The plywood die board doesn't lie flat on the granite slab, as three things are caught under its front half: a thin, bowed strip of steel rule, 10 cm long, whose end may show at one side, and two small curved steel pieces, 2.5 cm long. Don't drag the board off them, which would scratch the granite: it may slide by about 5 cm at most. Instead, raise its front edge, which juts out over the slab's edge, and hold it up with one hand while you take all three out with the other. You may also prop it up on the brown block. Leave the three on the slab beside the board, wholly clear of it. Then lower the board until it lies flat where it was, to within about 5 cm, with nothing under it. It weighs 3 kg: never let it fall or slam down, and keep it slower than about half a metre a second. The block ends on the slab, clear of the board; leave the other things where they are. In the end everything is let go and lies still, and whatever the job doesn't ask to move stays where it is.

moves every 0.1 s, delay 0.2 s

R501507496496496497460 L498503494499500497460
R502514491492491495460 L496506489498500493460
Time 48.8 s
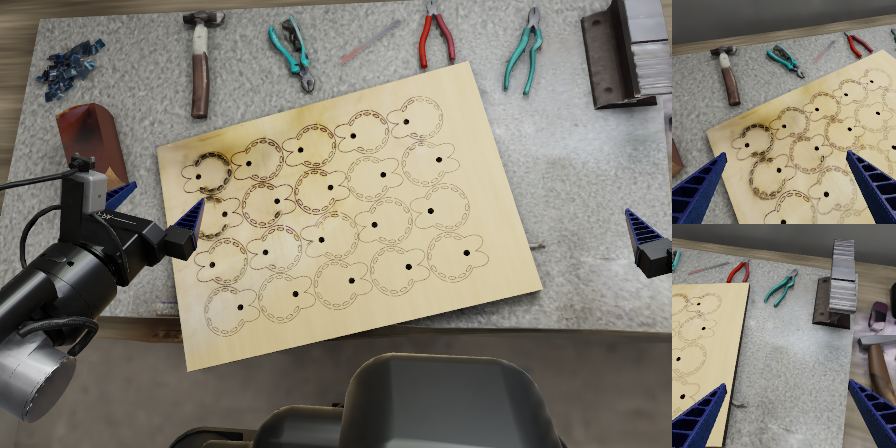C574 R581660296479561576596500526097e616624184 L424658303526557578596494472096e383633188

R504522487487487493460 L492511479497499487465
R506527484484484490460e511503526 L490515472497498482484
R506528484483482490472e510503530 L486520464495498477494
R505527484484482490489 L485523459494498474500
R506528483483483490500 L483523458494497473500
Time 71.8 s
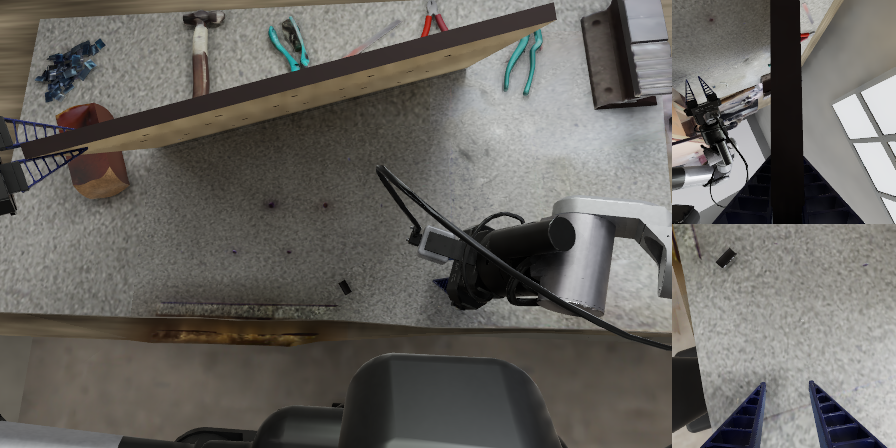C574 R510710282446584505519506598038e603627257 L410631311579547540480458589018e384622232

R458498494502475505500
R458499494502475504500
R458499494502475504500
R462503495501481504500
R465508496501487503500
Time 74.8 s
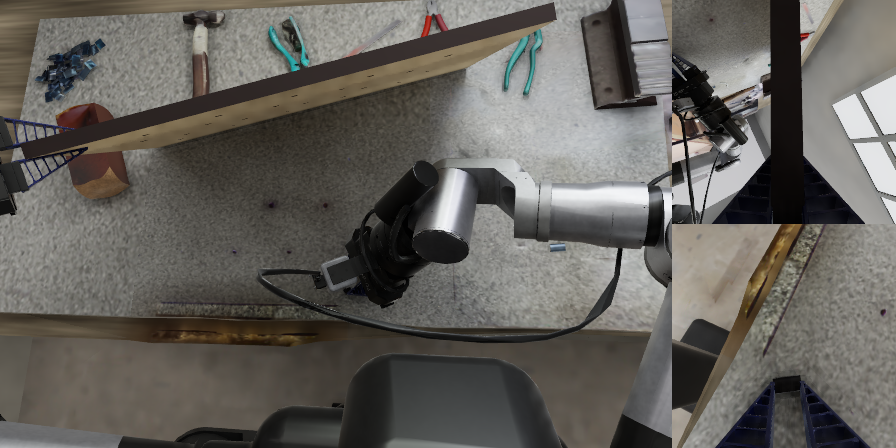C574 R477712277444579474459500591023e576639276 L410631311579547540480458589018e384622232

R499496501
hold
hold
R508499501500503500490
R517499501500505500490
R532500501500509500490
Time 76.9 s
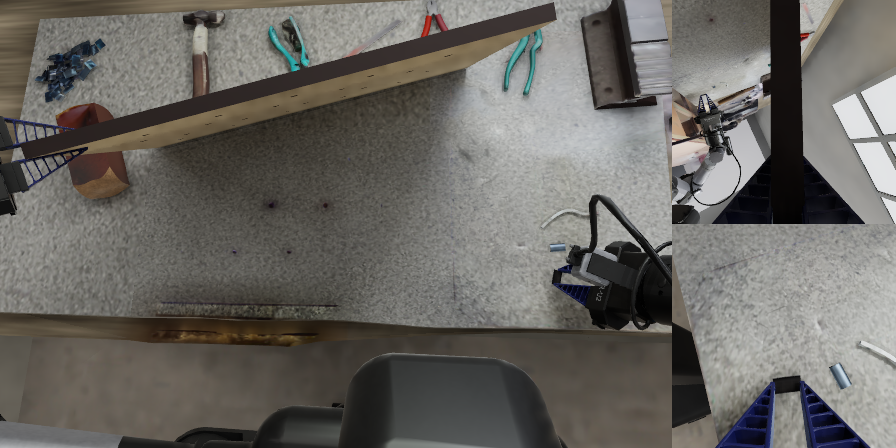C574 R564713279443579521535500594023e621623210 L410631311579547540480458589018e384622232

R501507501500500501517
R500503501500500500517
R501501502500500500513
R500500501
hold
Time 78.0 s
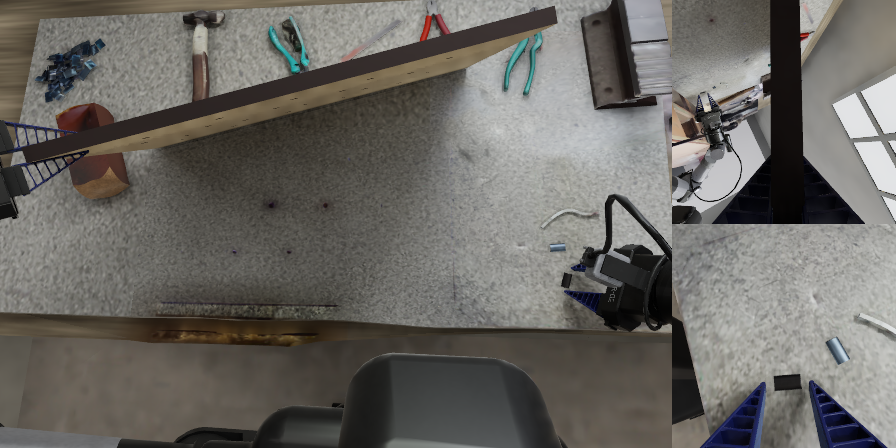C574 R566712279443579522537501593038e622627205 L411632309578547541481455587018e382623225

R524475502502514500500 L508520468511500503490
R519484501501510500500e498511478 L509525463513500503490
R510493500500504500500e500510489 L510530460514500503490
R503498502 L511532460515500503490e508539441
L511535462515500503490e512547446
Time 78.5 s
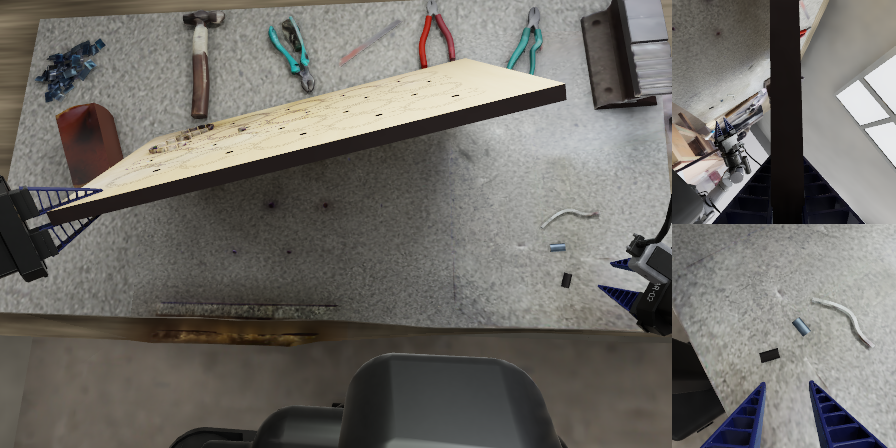C574 R576702279448579533554501584038e621630194 L414643292576541551484436575018e381632199

L511537464516500503490
L510540467515500503490
L509542469515500503490
L509544472515500503490
Re501507498 L509545474515500502490
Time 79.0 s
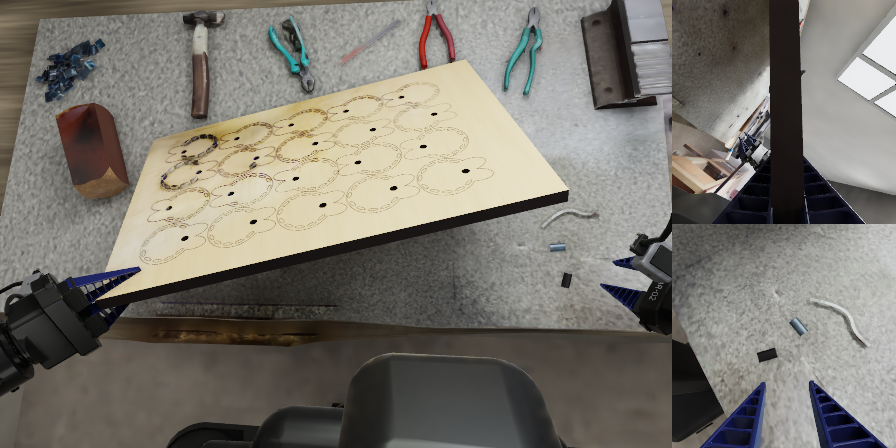C574 R576702280448579533554500584038e621631194 L419663273574529561489416553018e391654175

Re501508498 L508547478515500502490
L507548480515500502490
L506549483514500502490
L506550485514499502490
L505547489514499502490
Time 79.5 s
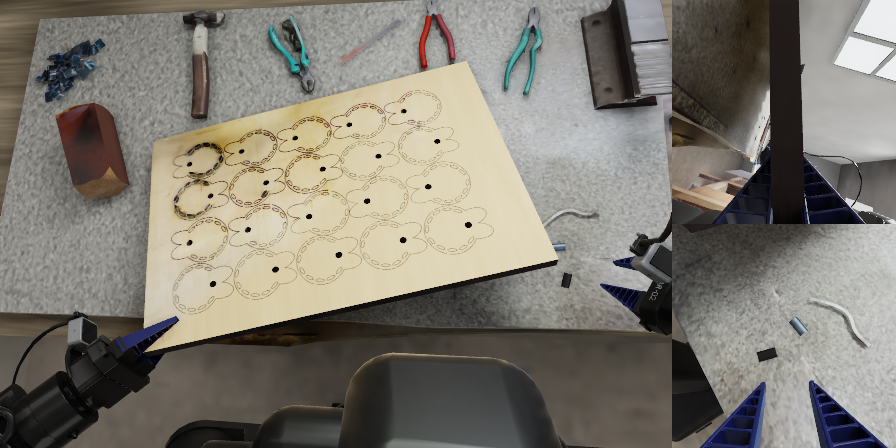C574 R576702280448579533554500584038e622632194 L421688261573515567495404526018e406675165

L504544493513500502490
L503536496510500501490
L503529498508500500490
Re501507498 L503520499506501500490
Re501508498 L502514499504501500490e496501504
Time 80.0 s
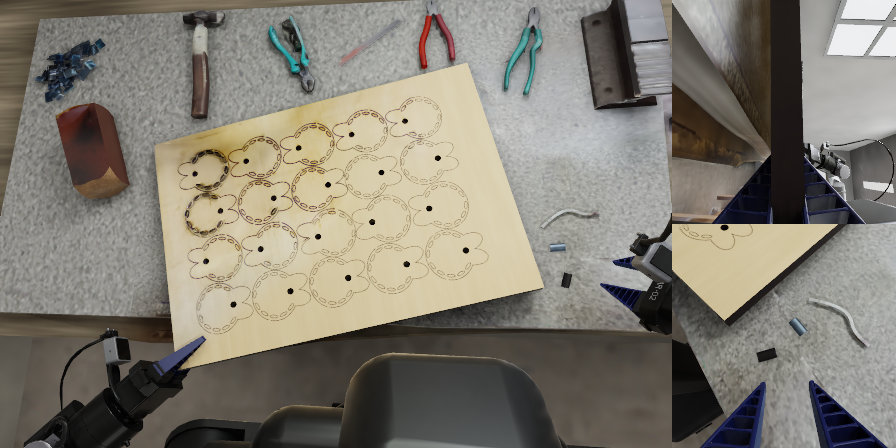C574 R576702280448579533554500584038e622633193 L422709257571503570500400504018e416689168

L503509499e494496500
L503506499501501500490
L503503499
L503500499
L503500499
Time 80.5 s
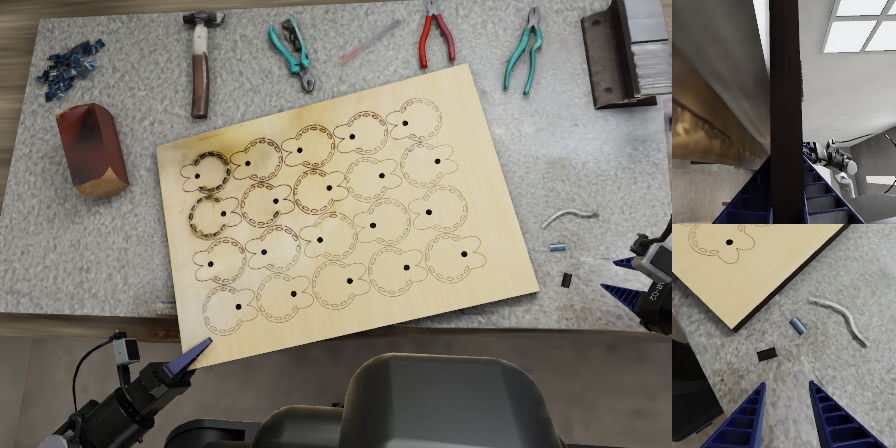C574 R576702280448579533554500584038e622634193 L422714257571500570500400500018e415691171

L503500499
L503500499
L503500499
L503500499
L503500499
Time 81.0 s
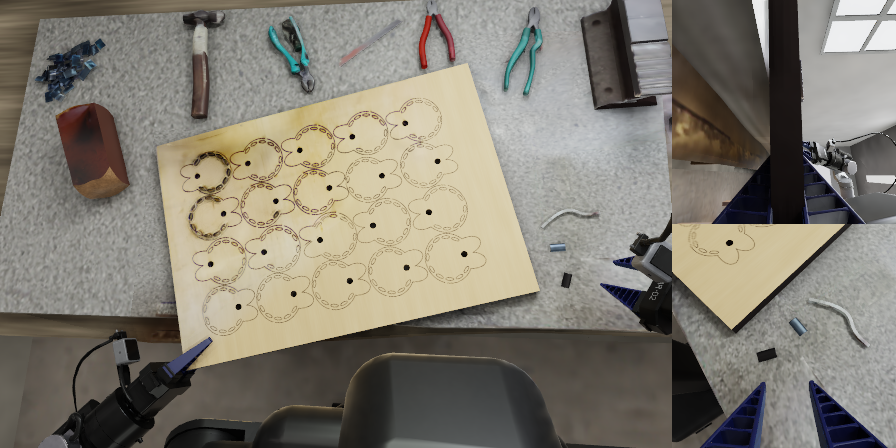C574 R576702280448579533554500584038e622635193 L422714257571500570500400499018e415691171

L502500499
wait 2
L501500499500500500521
L500500499500500500521
L499502500499500500515
L498504501
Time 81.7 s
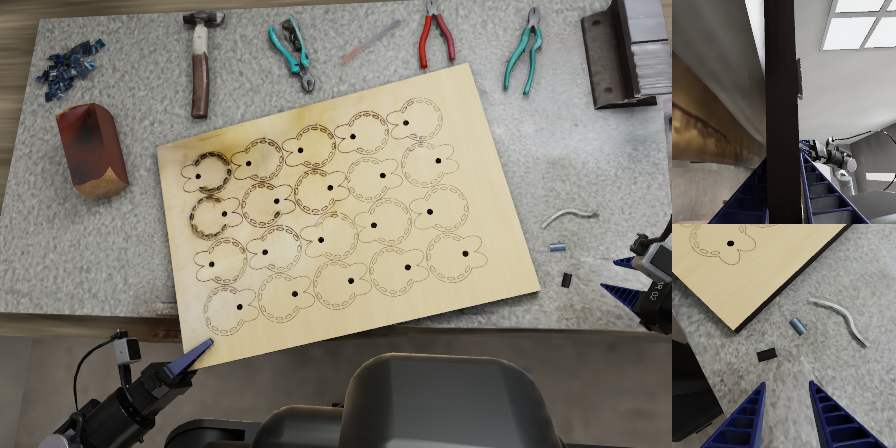C574 R576702280448579533554500584038e622635193 L423713257572499569500400498036e415691170

L498503501
L499502500
hold
L495501495
L490501490
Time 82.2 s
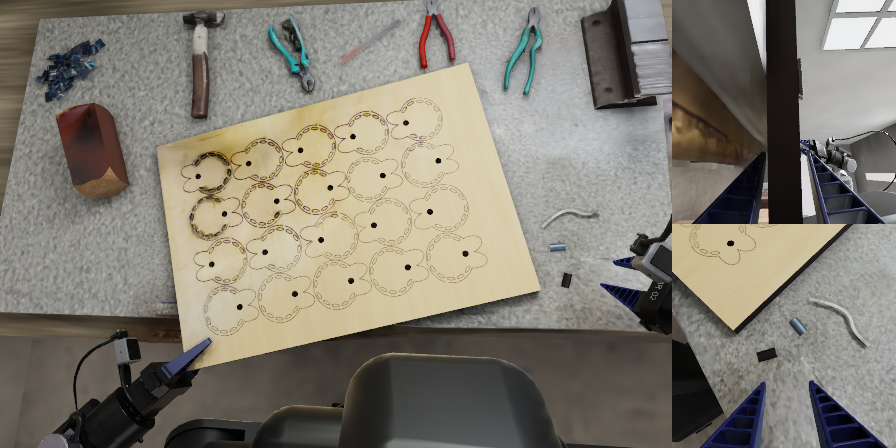C574 R576702280448579533554500584038e622635193 L423714257572500569500400499037e414691171

L480500481
L473500474
L469501472e478481499
L470501473e476479501
L478503478
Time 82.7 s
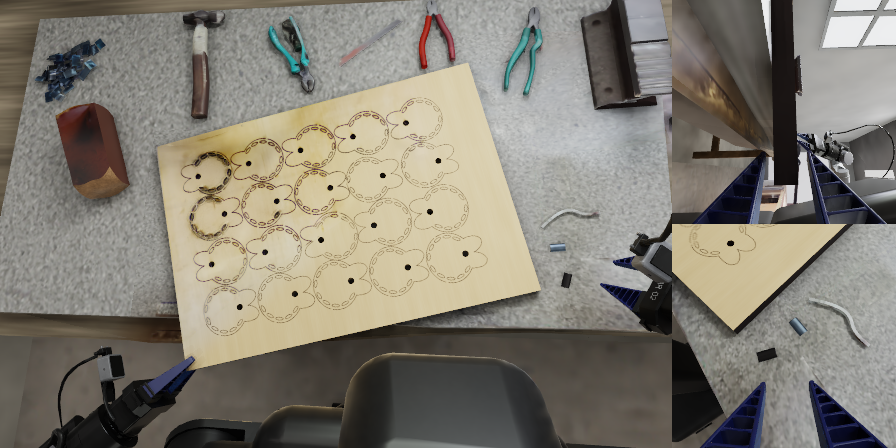C574 R576702280448579533554500584038e622635193 L413713247572499569500400498037e410688171

L485502485
L492500493
L497499499e495494500
Le496495499
hold
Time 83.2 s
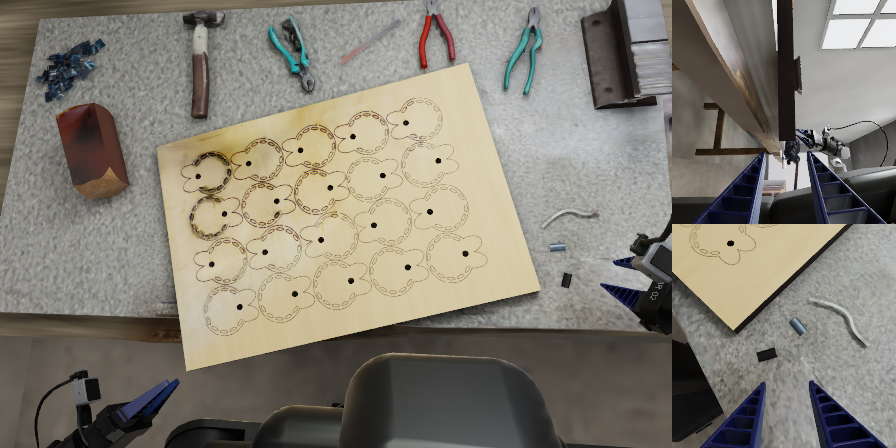C574 R576702280448579533554500584038e622635193 L406714241572500570500400499037e404683172

hold
hold
hold
hold
hold
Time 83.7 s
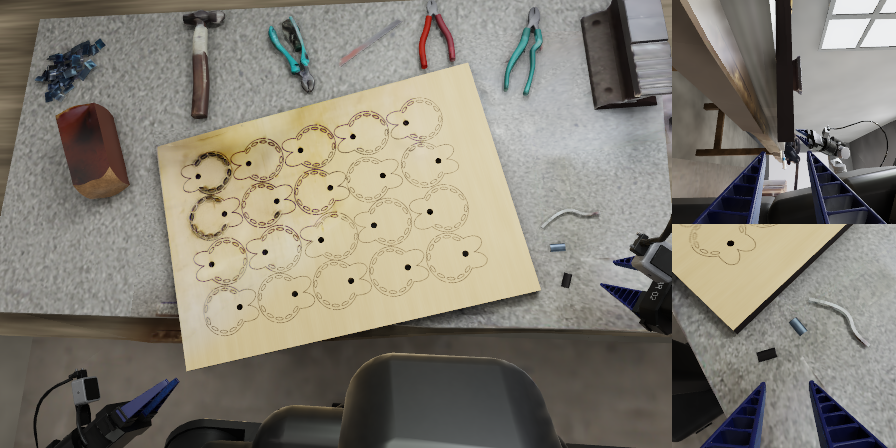C574 R576702280448579533554500584038e622635193 L406714240572500569500400500037e403682172

hold
hold
hold
hold
hold
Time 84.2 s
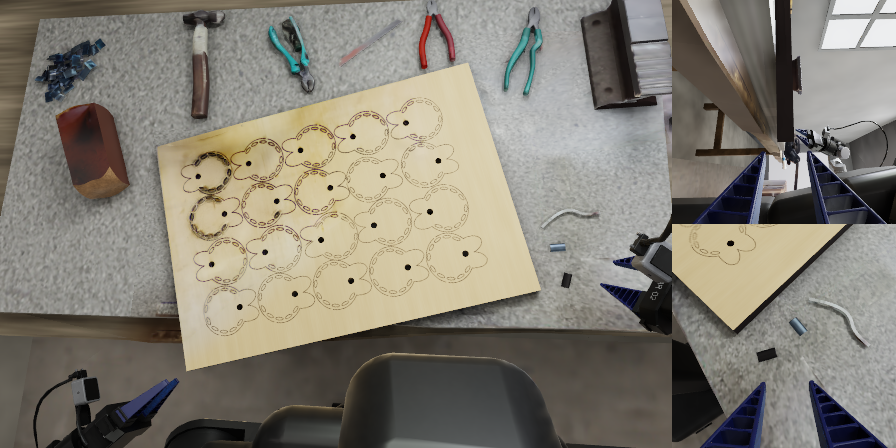C574 R576702280448579533554500584038e622635193 L406714240572500569500400500037e403682172

hold
hold
hold
hold
hold
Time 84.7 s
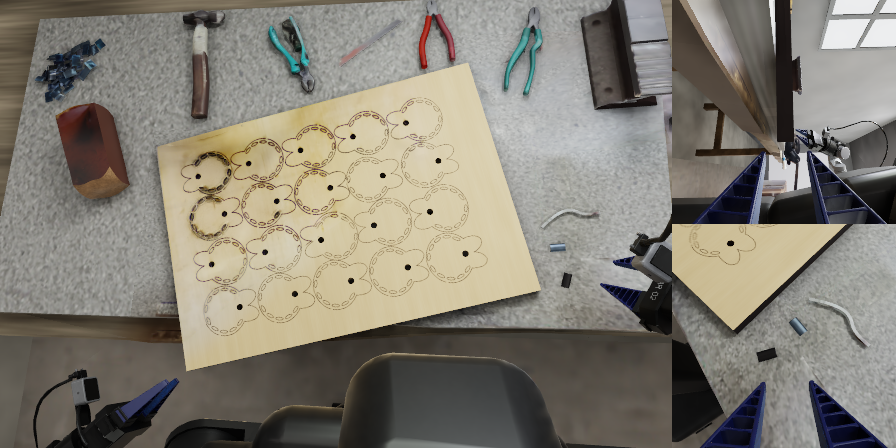C574 R576702280448579533554500584038e622635193 L406714240572500569500400500037e403682172

done
